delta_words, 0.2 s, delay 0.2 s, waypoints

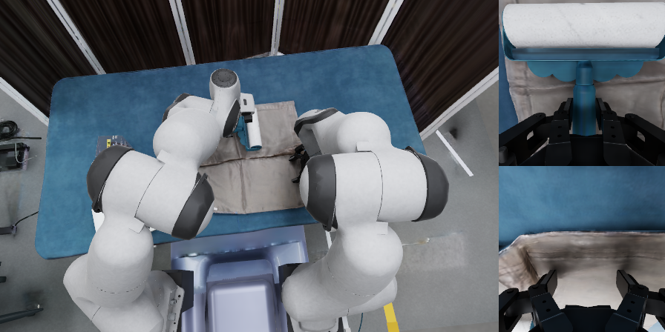R 165 1099 359, -48 88 -3, 8 1 -100, 70. L -70 1067 505, -2 100 2, 12 2 -99, 27. Camera 1116, 1 95 32, 100 -1 0

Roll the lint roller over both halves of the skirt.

R right 3 down 8 near 1 tipright 1 close 1 L left 74 down 9 near 3 tipnear 1 tipleft 2 close 27
